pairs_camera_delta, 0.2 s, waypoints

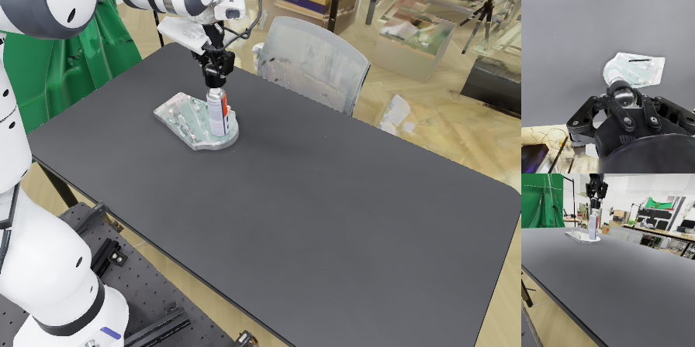R -121 -252 996, 1 63 77, -76 -50 42, 53. Camera 828, 0 -63 -77

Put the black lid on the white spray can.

position x=+0 y=+14 z=+14 rotation rx=+0.1 ry=-0.1 rz=+0.0 grip=-40
